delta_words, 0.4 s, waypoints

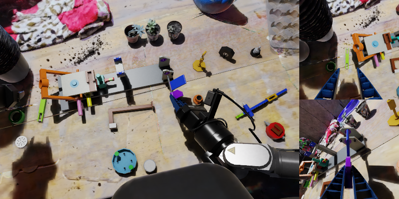R 80 779 258, -53 36 77, 70 70 15, 14. L -373 648 228, 4 89 45, 100 -5 0, 37. Camera 841, 0 95 31, 100 0 0

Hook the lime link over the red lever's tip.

R right 0 close 14 L left 1 down 148 near 5 tipaway 3 cw 2 tipleft 3 open 1
